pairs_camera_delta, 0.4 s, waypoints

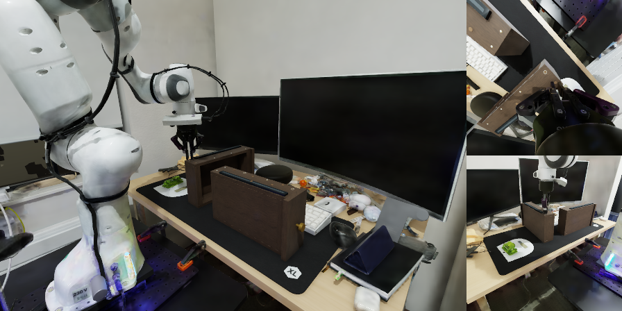R -177 3 949, 3 95 31, -100 3 3, 15. Camera 488, -3 -96 -29

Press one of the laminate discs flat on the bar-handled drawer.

position x=-1 y=+0 z=-2 rotation rx=-0.5 ry=-0.1 rz=+0.3 grip=+1
